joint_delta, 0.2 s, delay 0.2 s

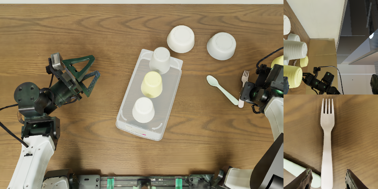R joints -24 88 48 -23 -4 -8, 321 -389 73, 43 -13 -89, -29 -96 0, 38. L joints 6 63 28 35 54 -91, 322 146 280, 67 -74 -1, 2 0 100, 92. Camera 35 16 889, 32 -1 -95, 0 -100 1

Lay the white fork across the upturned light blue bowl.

R509576484594503508499 L500500500500500500501
